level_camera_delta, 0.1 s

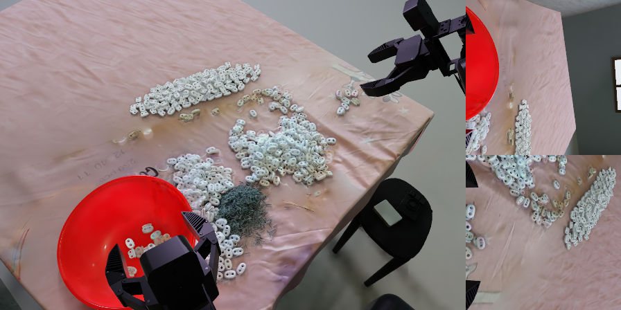R 291 616 599, -66 70 27, 37 -2 93, 94. L -126 497 187, -48 37 79, 86 5 50, 94. Camera 722, -1 85 53, 100 1 0

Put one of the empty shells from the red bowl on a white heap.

R511496506497487486500 L484516500486511498500
